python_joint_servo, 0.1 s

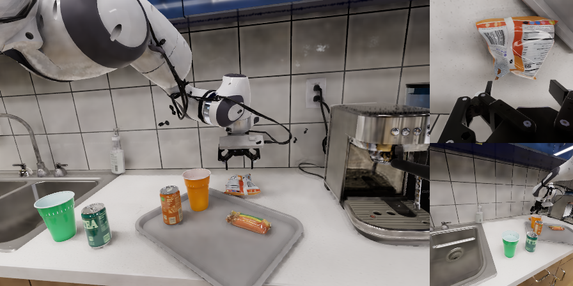R joints -15 58 -5 -67 17 138 -39, 788 -241 82, 27 4 -96, -15 99 0, 87. Camera 0 -347 395, 94 23 -26, 22 -97 -7
arm.servo_j([-0.265, 1.007, -0.085, -1.171, 0.289, 2.411, -0.686])
arm.gripper.move(0.087)

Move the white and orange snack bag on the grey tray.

arm.servo_j([-0.266, 1.028, -0.081, -1.161, 0.290, 2.423, -0.692])
